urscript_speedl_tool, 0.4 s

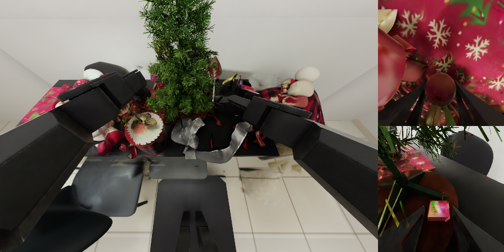R 75 534 502, -74 39 55, 59 0 80, 54. L -299 527 478, -11 99 5, 64 3 77, 53. Base. Camera 559, 0 87 49, 100 0 0

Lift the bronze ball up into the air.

speedl(in_tool([0.004, 0.001, -0.059, 0.00, -0.03, -0.04]), a=5) # right
rq_move(114) # right
speedl(in_tool([-0.001, 0.001, 0.000, 0.00, 0.00, 0.00]), a=5) # left
rq_move(133) # left
set_base([0.000, 0.000, 0.008])
